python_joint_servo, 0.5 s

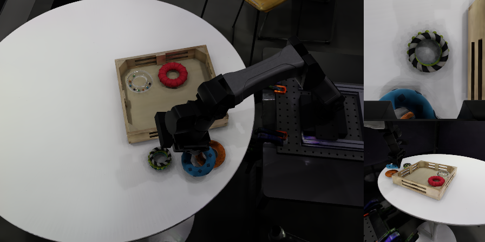R joints 29 126 118 -63 5 11, 409 220 48, 32 8 -94, 30 -95 2, 26. Camera 402 740 1071, 4 -51 -86, -100 -9 0
arm.servo_j([0.507, 2.202, 2.068, -1.108, 0.083, 0.186])
arm.gripper.move(0.026)

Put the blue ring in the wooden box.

arm.servo_j([0.272, 1.968, 1.897, -0.633, -0.035, 0.188])
arm.gripper.move(0.009)
